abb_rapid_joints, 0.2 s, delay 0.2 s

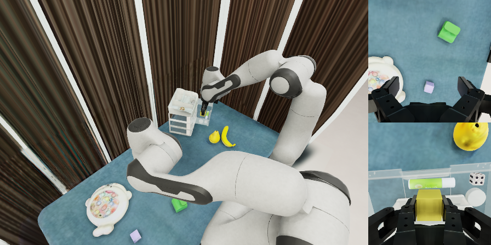R joints 2 8 -4 -130 4 141 103, 548 -265 164, 6 3 -100, -45 90 0, 31. L joints 7 -39 5 -152 4 112 45, 327 331 311, -1 1 -100, -98 -17 1, 85. Camera -43 517 1056, 49 -49 -72, -71 -71 0
T_ROB_R: MoveAbsJ [2.1,8.0,-4.3,-129.9,4.0,141.2,103.4], vmax, fine, tool0;
T_ROB_R: g_MoveTo 30.8;
T_ROB_L: MoveAbsJ [7.4,-39.2,5.4,-151.7,4.3,112.3,45.1], vmax, fine, tool0;
T_ROB_L: g_MoveTo 84.9;

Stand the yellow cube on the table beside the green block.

T_ROB_R: MoveAbsJ [2.5,4.1,-4.4,-128.3,2.2,135.3,106.6], vmax, fine, tool0;
T_ROB_R: g_MoveTo 0.0;
